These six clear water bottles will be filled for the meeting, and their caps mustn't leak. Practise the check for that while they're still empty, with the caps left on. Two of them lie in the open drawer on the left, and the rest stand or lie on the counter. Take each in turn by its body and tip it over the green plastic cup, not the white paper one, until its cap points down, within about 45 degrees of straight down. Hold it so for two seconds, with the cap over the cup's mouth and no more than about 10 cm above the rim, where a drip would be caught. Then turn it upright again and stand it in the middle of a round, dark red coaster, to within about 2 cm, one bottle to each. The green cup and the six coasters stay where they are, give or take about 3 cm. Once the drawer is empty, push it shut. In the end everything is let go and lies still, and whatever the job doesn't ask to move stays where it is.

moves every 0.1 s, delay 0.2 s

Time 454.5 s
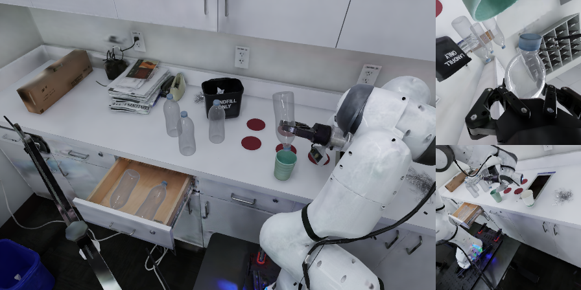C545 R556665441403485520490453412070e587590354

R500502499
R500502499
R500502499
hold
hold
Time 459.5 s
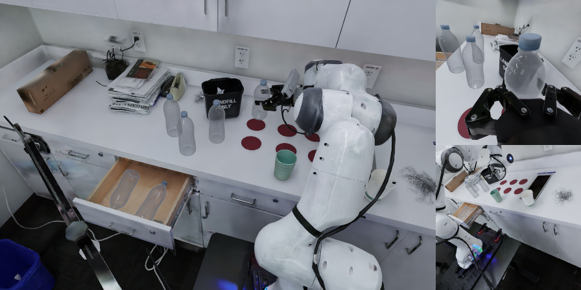C545 R544681507418531548546485588070e571602375

R502539516492504500490
R503533511496502499490
R503528509497502498490
R502520507498502498490
R501514506498502498490
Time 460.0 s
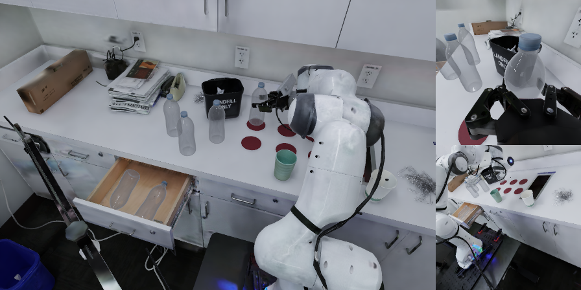C545 R543691512420534549552500585070e570609379

R500511506499502498490
R500510505499502498490
R500510505499502498490
R500510505499502498490
R500509504
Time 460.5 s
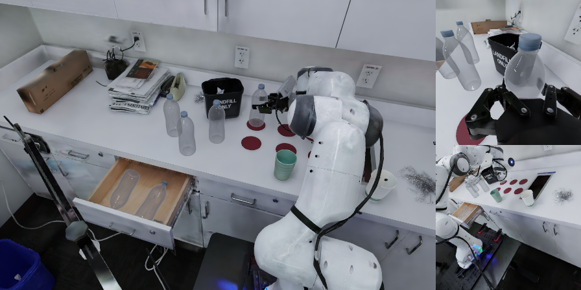C545 R544693512420534549552500585070e570610380

R500506504
R500503503
R501500502
hold
hold
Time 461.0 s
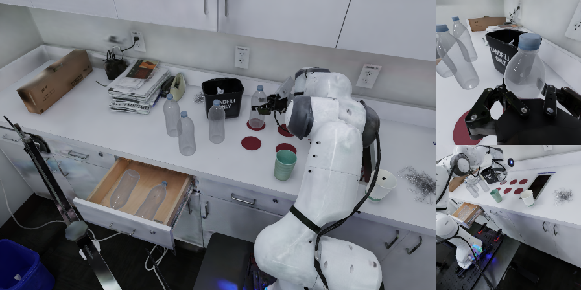C545 R544695513421536550553500585070e569611381

hold
hold
hold
R500500499500499500518
R501499499500499500518
